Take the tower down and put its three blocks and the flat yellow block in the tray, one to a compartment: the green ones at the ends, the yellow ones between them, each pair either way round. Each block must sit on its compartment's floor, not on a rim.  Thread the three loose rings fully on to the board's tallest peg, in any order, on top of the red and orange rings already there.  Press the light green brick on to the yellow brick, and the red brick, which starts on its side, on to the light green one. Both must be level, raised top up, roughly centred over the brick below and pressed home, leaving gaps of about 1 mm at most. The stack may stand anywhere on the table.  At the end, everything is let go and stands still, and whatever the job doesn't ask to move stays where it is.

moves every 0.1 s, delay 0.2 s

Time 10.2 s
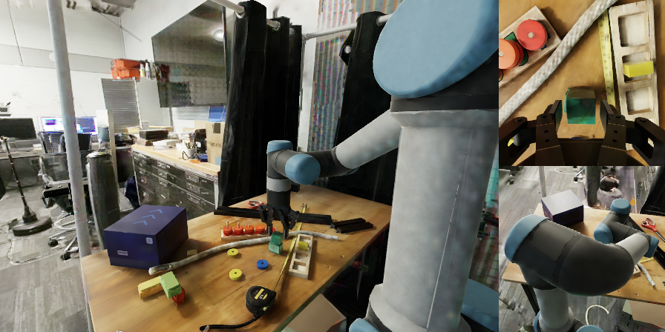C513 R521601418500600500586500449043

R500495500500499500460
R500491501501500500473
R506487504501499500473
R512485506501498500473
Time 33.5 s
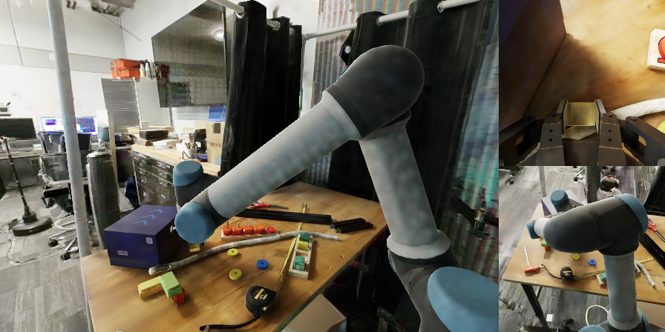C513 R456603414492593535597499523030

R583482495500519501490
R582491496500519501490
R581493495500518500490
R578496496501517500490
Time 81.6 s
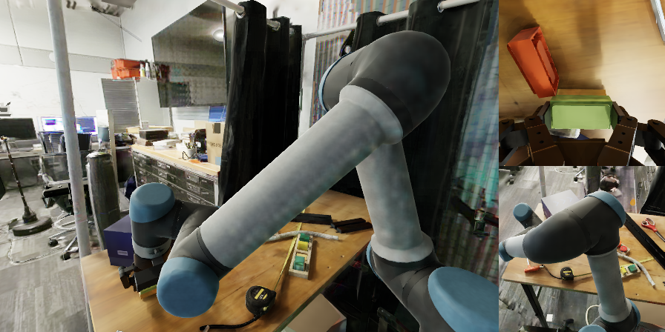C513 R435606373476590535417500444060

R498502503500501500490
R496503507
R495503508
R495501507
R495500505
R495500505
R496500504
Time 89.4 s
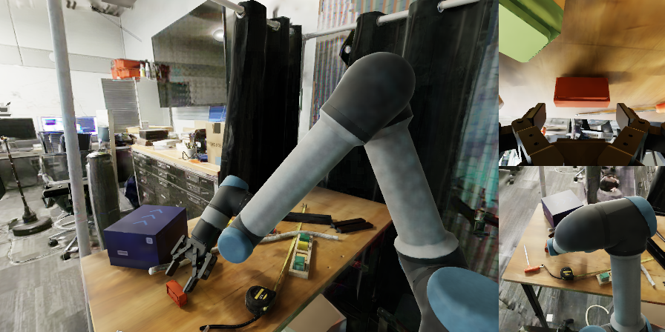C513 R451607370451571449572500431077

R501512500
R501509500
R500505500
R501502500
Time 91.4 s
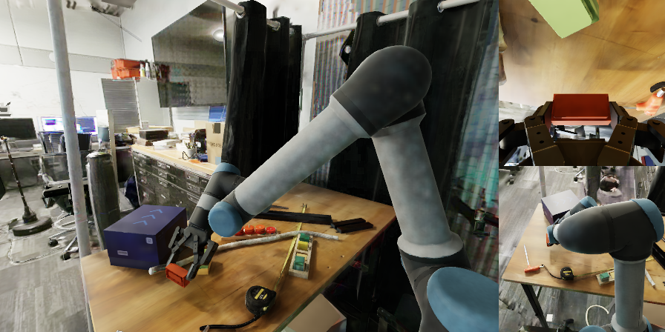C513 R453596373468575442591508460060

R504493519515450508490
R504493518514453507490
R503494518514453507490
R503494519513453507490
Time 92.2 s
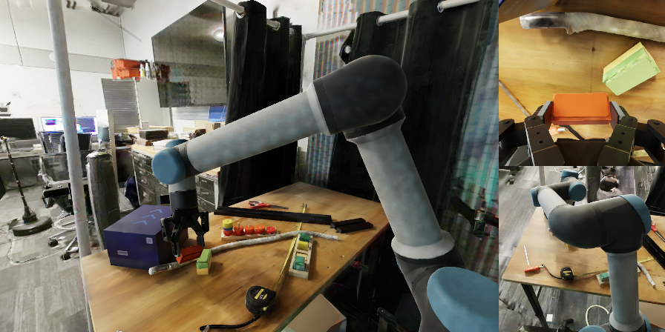C513 R457593387518593467561515578060

R502493521513454507490
R503493522511461506490
R503493523509468505490
R502495514504488502490
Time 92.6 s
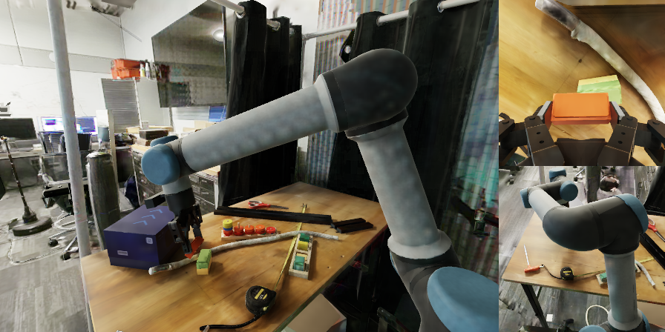C513 R459592395522597496508502600060

R500496504500502500490
R499497498498508499490
R499497499499503500490
R499497500
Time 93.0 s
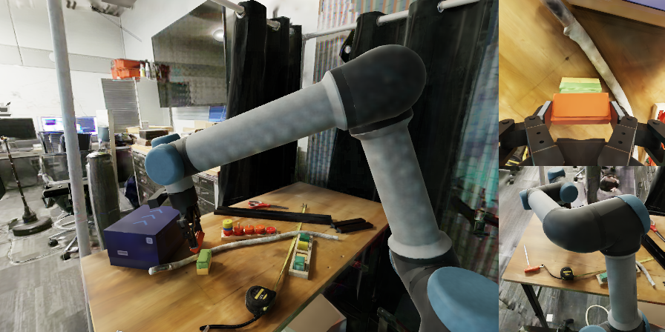C513 R459592398521598500501500600060

R499497500
R499497500
R499498500
R499498500
R499498500
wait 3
R501506500500501520490
R502513500500502539490
R503515500500502547490
R500513500500501541490
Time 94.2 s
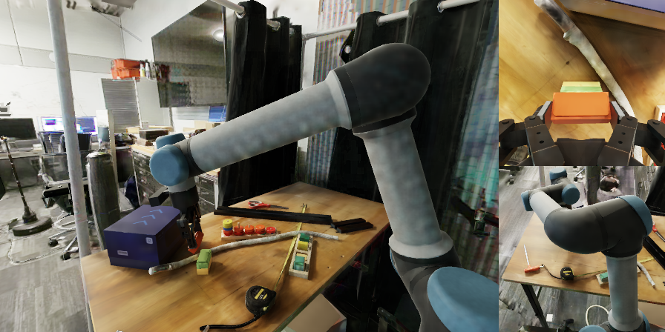C513 R459594398500600500502500600060

R500513500500500525490
R501514500500500512490
R501510500500500500490
R503506500500500495490
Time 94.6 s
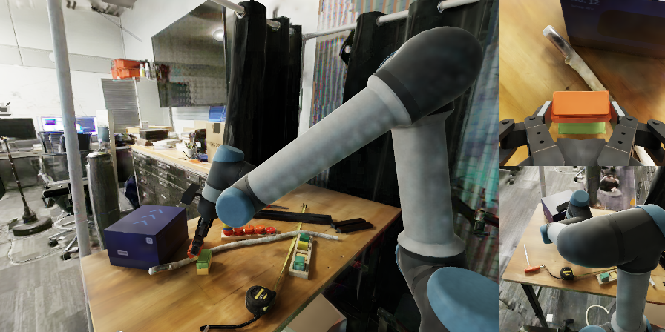C513 R458598398463593501503500600060

R502503500500500495490
R502503500
R501503500
R501503500
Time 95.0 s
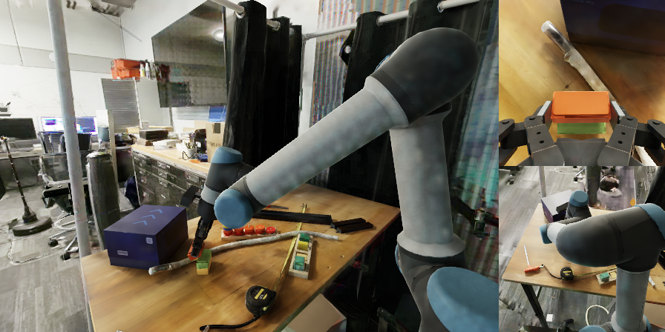C513 R459598398466594501503500600060

R501503500
R501503500
R501503500
R501502500
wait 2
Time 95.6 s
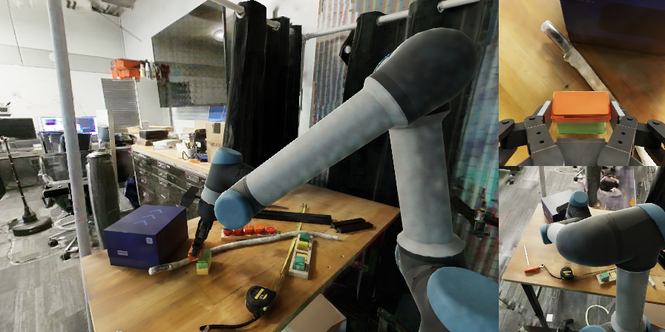C513 R459599398466594501503500600060

hold
R505501501
R509501502
R510500501
R507498500
R505497499
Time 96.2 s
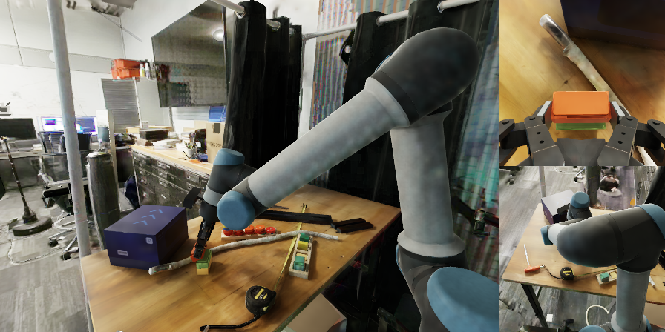C513 R461600398467594501503500600060

R505497500
R505497500
R505498500
R504498500500500502490
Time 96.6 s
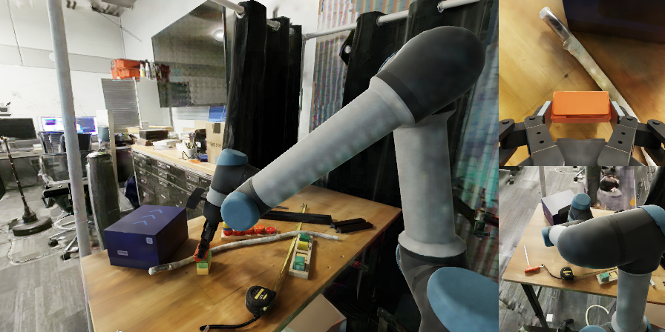C513 R464600398467594501503500600060

R503499501500500504490
R503501500499500506490
R503503500499500508490
R504504500500500510490
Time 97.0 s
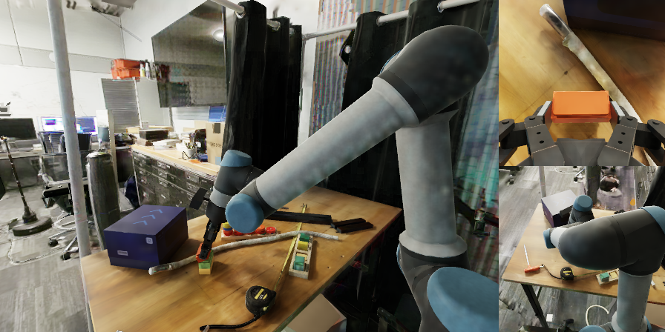C513 R465601398463593501503500600060

R504505500500500512490
R505505499500500513490
R504504499499500514490
R504504499499500513490
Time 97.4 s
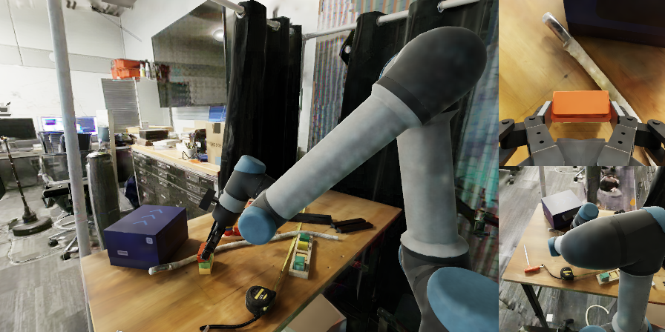C513 R465601398449586501503500600060

R503505500499500513490
R503505500500500512490
R503505500500500511490
R502505500500500508490
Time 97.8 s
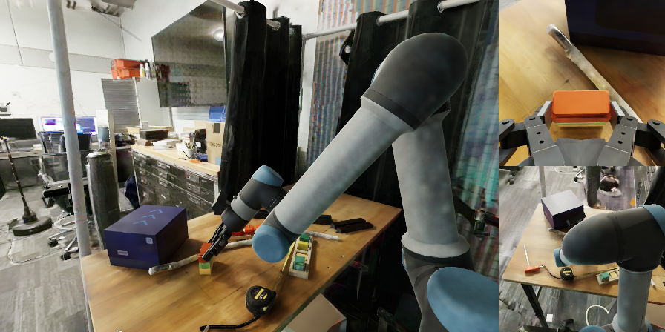C513 R466602398435576501503501600060

R501505500499500505490
R500504499
R500503499499501498490
R501503499
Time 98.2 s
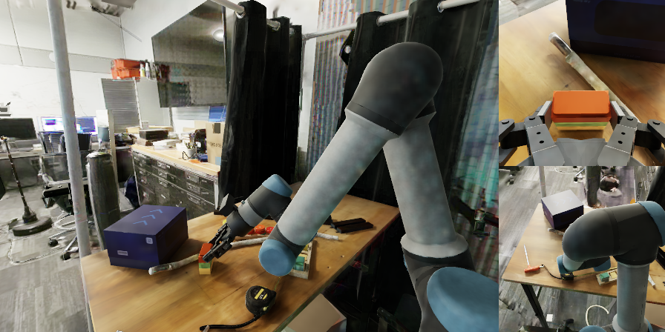C513 R466602398428570501502501600060

R501503499
R501503499
R501503499
R501503499
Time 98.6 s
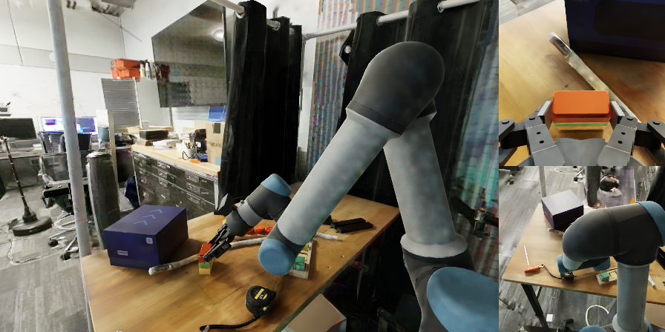C513 R466602398430571502503501600060

R501503499
R501503499
R501503499
R501504499
R500505500
R500506500
R501507500
R500500500500500500490
R500500500
R501493499
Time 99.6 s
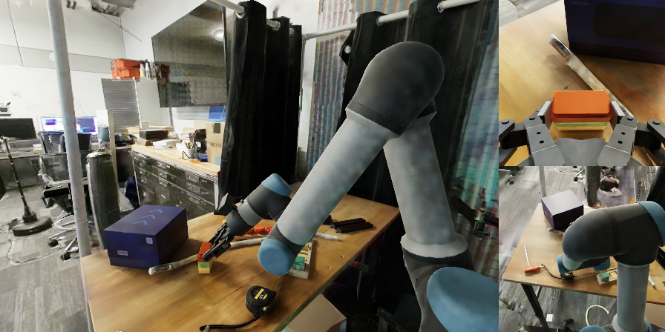C513 R466603398429571502503501600061

R501495500
R500495500
R500498500
R499497500
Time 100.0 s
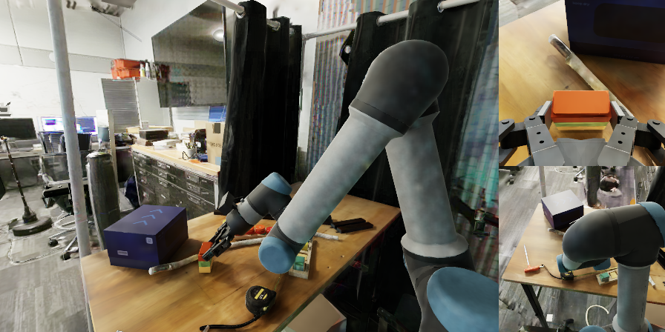C513 R466601398430571502503501600060

R499497500
R499497500
R499497500
R499498500
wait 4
R500495500
R500491500
R499485500500500494490
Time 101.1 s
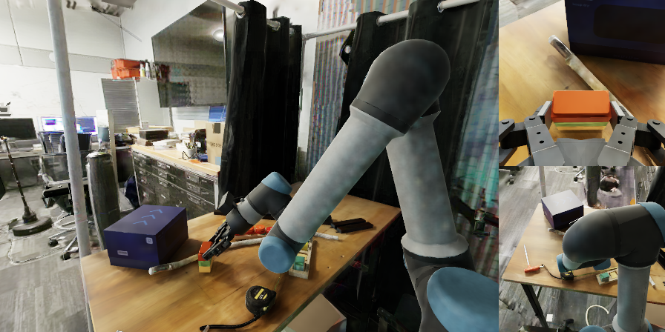C513 R466601398429571502503501600060

R499483500500500489490
R498484500501500474490
R498491501501500465490
R499494500501500471490
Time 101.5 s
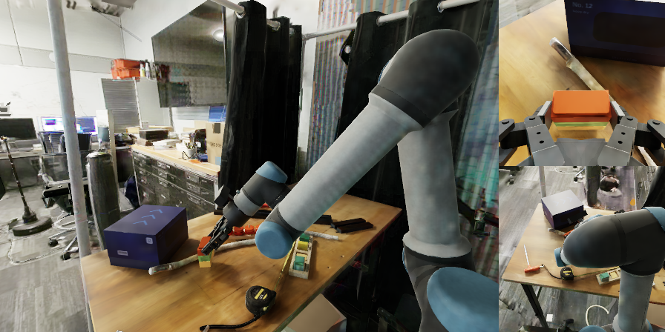C513 R466596398440580501503501600060

R498495500500500474490
R497495500500500473490
R494494500500500465490
R494496500500500465490
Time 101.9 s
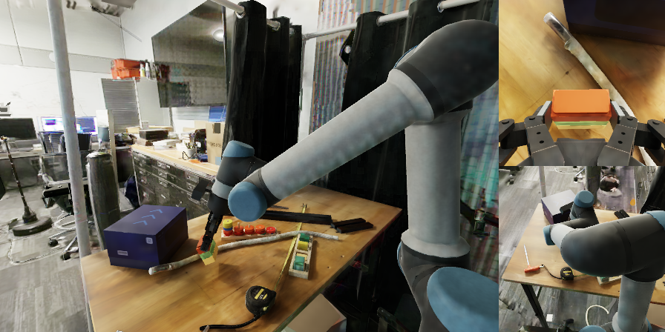C513 R465593398475597501504500600060

R493498500500500468490
R492499500500500471490
R494502500500500484490
R495503500500500496490
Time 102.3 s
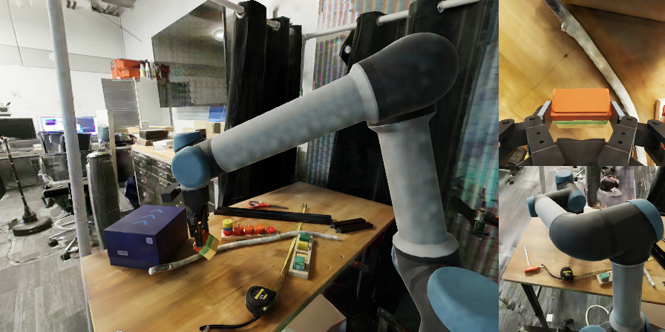C513 R463591398517599500503499600060

R499504500
R500503500
R501502500
R501502500
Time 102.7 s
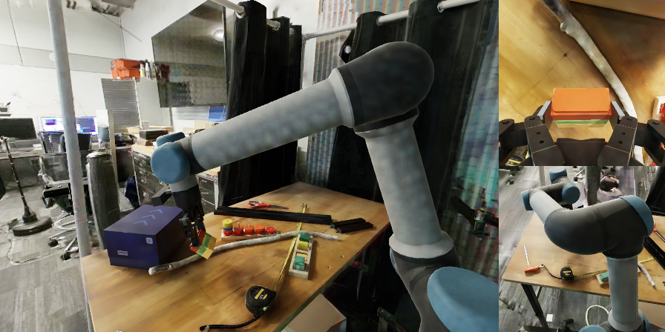C513 R461591398520598501503499600060

R501502500
R501502500
R501502500
R501502500
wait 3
R507506500500500517490
R513510500500500534490
R515510500500500545490
R509506500500500544490
R505506500501500542490
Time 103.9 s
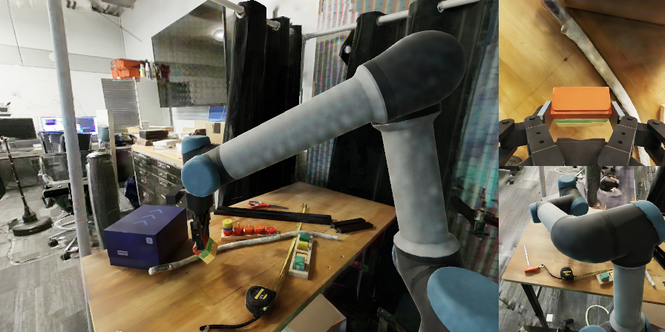C513 R465595398487599501504500600060

R504507500501500540490
R502509500501500535490
R501512500500500532490
R500514500500500518490
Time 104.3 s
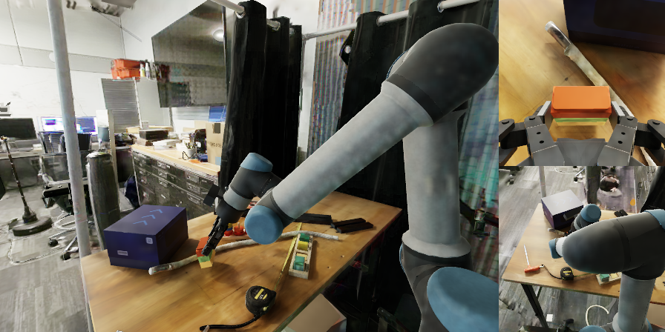C513 R466598398439580503504499600060

R501516500500500507490
R499507500500500498490
R499502500500500496490
R499498500500500497490
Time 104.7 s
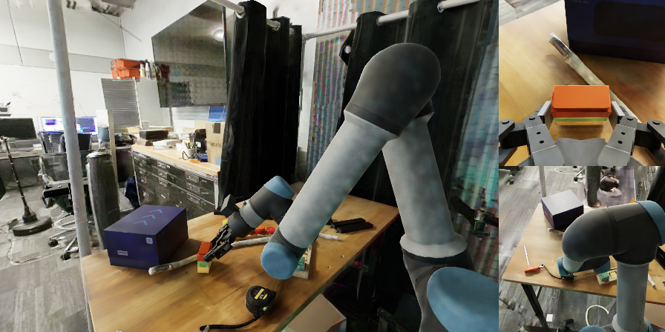C513 R467603398428569503504500600060

R499498500
R498498500
R499498500
hold
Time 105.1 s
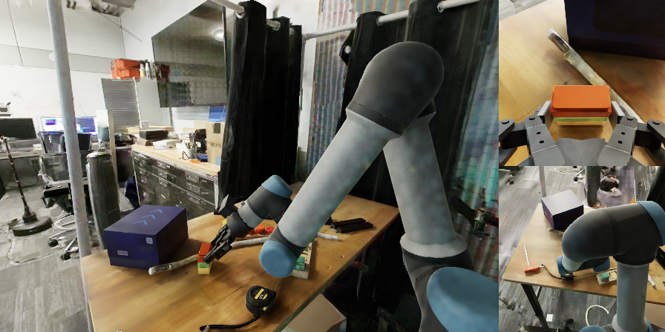C513 R467603398430571503504500600060

R499498500
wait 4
R499495501500500500517
R499491501500500500517
R502477500500500500517
R504467500500500500513
